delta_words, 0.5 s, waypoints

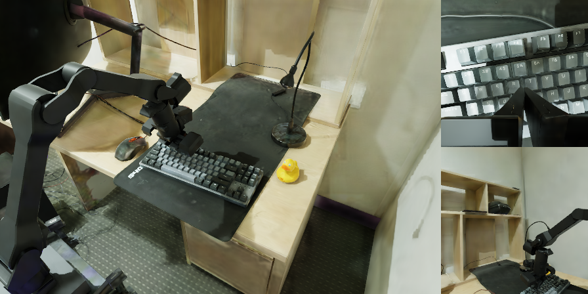R -126 557 650, 17 96 22, 82 -1 -58, 0. Camera 622, 0 64 77, 100 0 0

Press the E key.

R left 20 away 16 tipaway 0
